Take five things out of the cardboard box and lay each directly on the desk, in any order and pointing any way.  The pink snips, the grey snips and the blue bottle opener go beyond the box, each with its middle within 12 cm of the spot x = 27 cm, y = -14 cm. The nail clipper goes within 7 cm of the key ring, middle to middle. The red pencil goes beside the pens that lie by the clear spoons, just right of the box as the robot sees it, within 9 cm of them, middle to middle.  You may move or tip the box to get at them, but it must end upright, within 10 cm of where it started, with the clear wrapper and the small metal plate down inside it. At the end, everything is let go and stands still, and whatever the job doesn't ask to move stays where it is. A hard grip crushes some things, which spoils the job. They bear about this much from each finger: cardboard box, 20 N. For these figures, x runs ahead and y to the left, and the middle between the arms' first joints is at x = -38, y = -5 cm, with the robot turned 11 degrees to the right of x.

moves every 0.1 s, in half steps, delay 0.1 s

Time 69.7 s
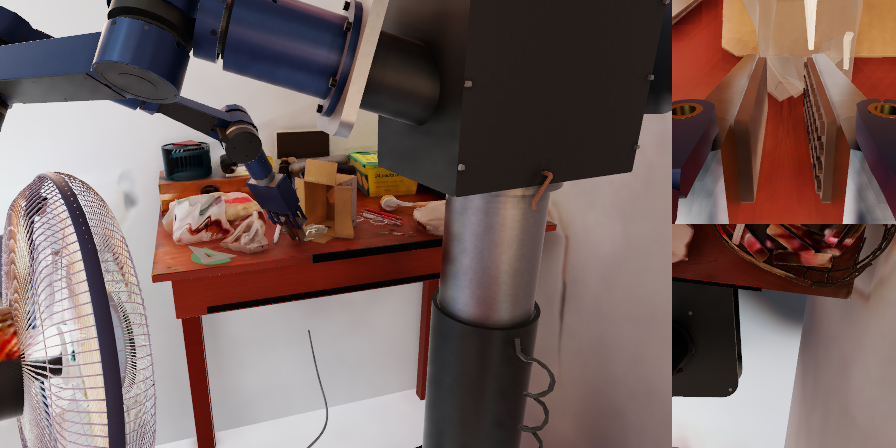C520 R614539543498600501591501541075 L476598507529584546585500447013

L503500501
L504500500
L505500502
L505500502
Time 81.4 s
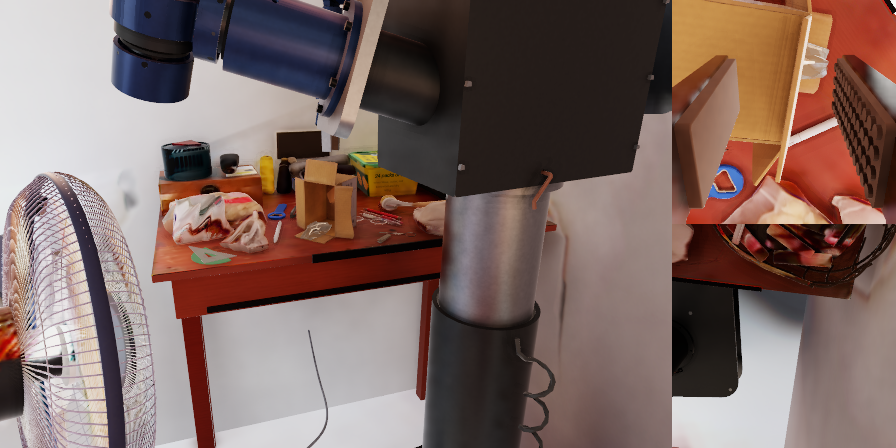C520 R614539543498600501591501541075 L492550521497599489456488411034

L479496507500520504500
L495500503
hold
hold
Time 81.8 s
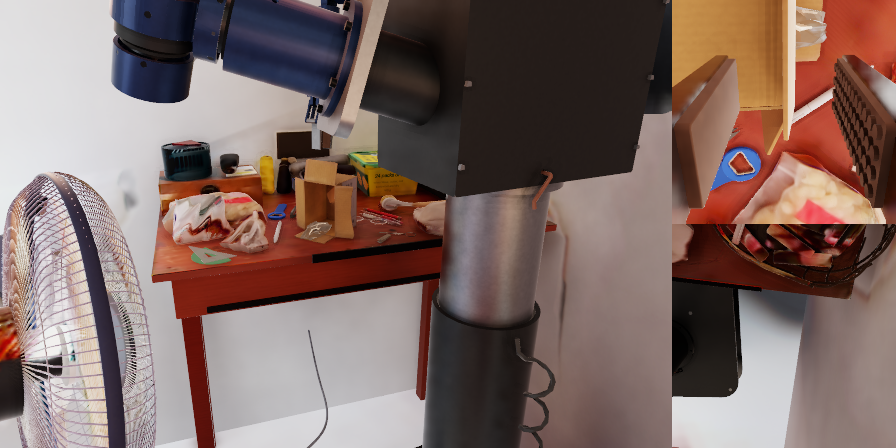C520 R614539543498600501591501541075 L490549522493599489448488416034

hold
L497536495501498502495
L495572491501498502495
L493574488500500500495
L495562491500500500492
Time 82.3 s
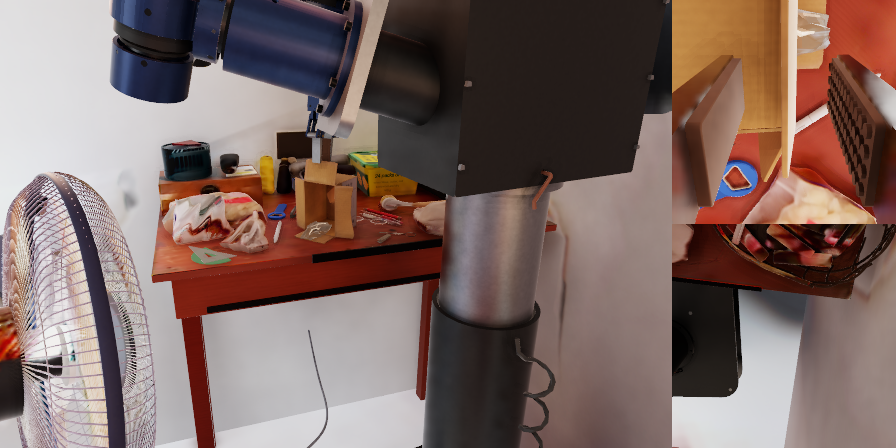C520 R614539543498600501591501541075 L489559520493599490448487415030

L497534495500500500495
L498508497499500498492
L500500500500500500492
L500500500500500500492
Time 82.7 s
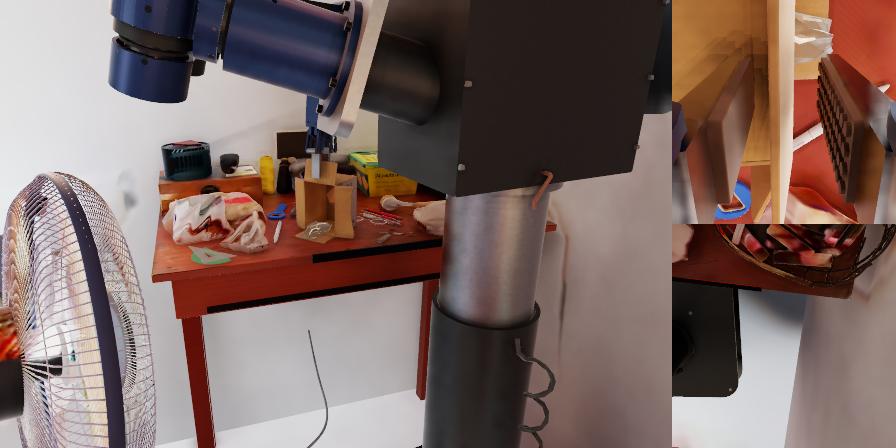C520 R614539543498600501591501541075 L488565519493599489449487415019

L500500500500500500492
L500500500500498500493
L500500500500500500494
L500500500500500500495
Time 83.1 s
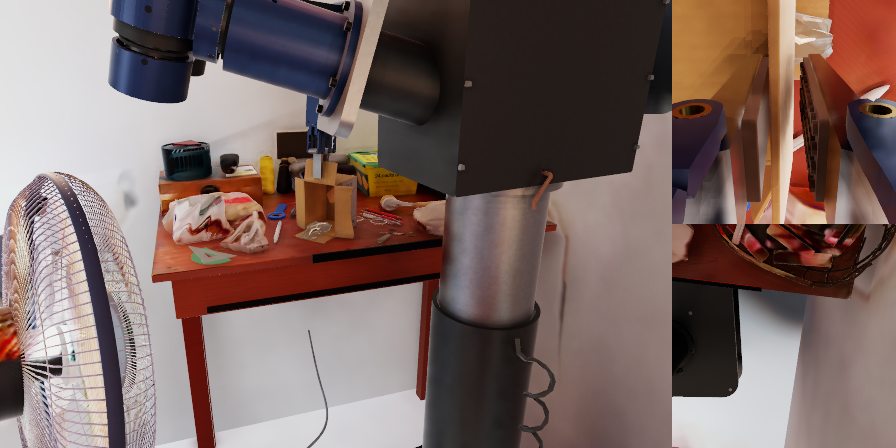C520 R614539543498600501591501541075 L488565519493599489449487415008

hold
hold
hold
hold
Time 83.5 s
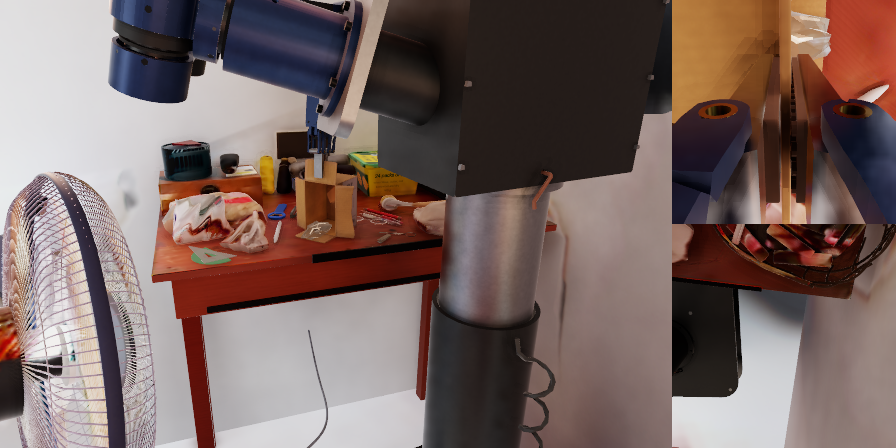C520 R614539543498600501591501541075 L488565519493599489449487415002

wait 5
L500500500500500500496
hold
hold
L500500500500500500506
hold
L501486497507500496500
L502474495513498490500
L493466479520496487500
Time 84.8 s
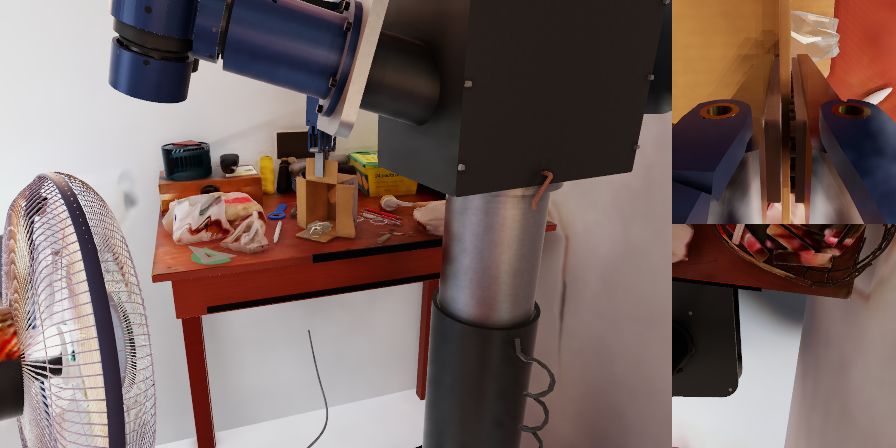C520 R614539543498600501591501541075 L489564519496600493449492415002

L488466463524494486500
L478470448524492489500
L474476437524490489500
L476484445519492489500
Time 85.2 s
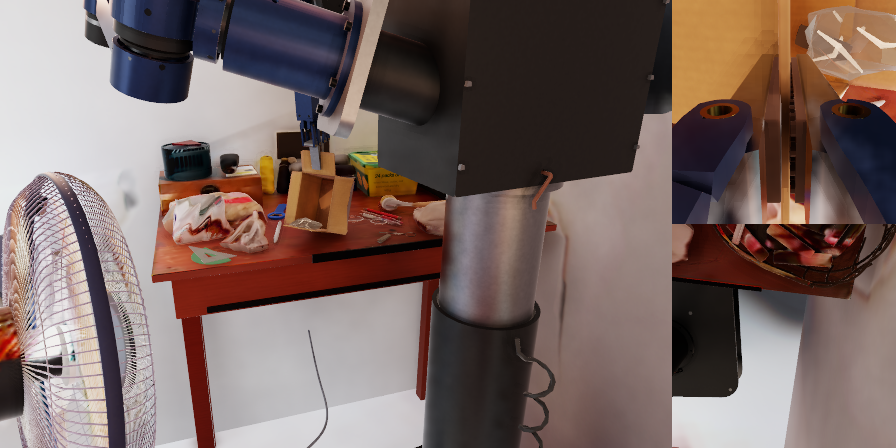C520 R614539543498600501591501541075 L487558510505599510454511412002

L475490452514494492500
L494496494509496495500
L510500534
L529512560
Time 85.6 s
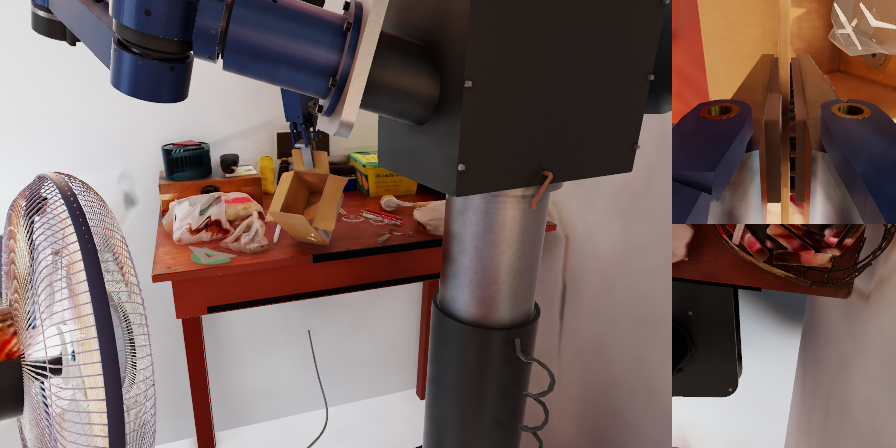C520 R614539543498600501591501541075 L485555507510598520459522412002

L537520574
L539530574
L537538574
L531548560
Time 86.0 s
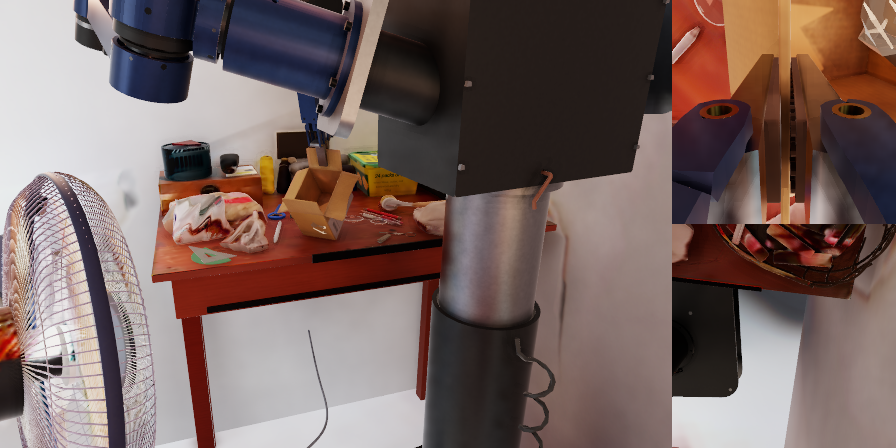C520 R614539543498600501591501541075 L493560525510597522458524412002

L527550549
L518542531
L515532523
L509524516
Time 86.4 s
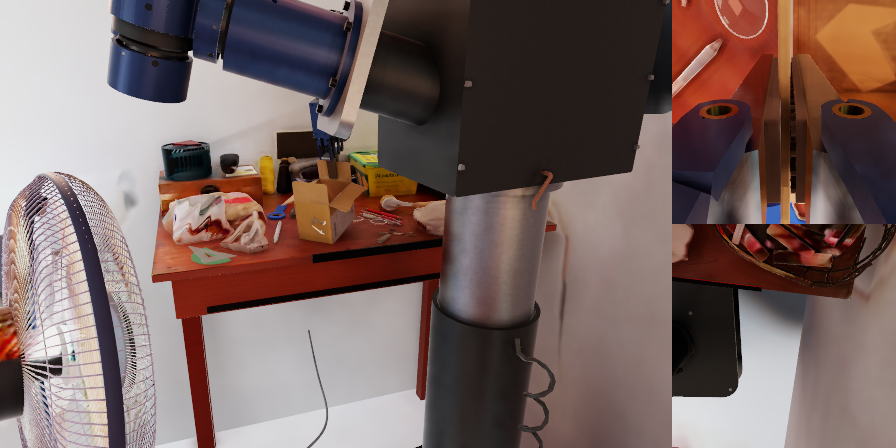C520 R614539543498600501591501541075 L497569532510598520459522412002

L505516509
L502506503498498501514
L501502502498500501514
L501500502501500502511
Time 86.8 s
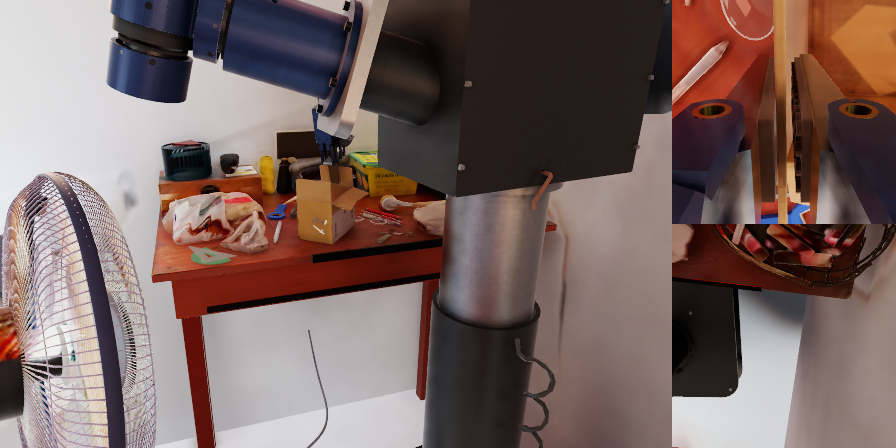C520 R614539543498600501591501541075 L498571533509598520459522411008

hold
hold
hold
hold
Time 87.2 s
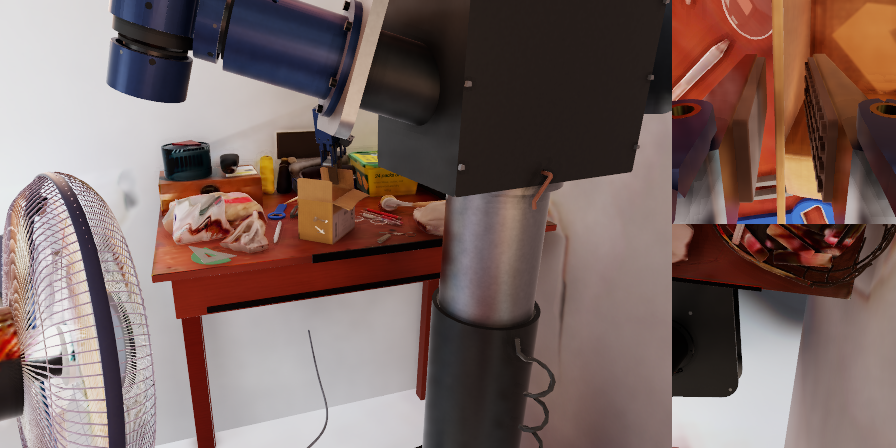C520 R614539543498600501591501541075 L498571533509598520459522411014

L496466493500500500511
L494430485500500500511
L488426470502500499522
L484438454502500499517
L474450432500500500531
